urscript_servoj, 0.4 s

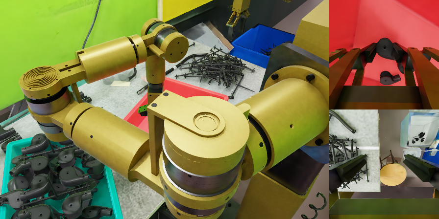R joints -35 37 74 -96 67 135 34, 424 -459 83, -2 1 -100, 2 -100 -1, 91. L joints -1 69 -1 -113 -92 92 -146, 309 217 16, -1 0 -100, 63 -78 0, 39. Camera -78 635 670, 48 -56 -67, -76 -65 1
servoj([-0.6115, 0.6520, 1.2947, -1.6718, 1.1670, 2.3577, 0.5926]) # right
rq_move(0) # right
servoj([-0.0138, 1.1967, -0.0207, -1.9727, -1.6059, 1.6073, -2.5484]) # left
rq_move(147) # left

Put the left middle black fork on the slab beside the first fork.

servoj([-0.0459, 1.2008, -0.0474, -1.9645, -1.6479, 1.6311, -2.5465]) # left
rq_move(255) # left
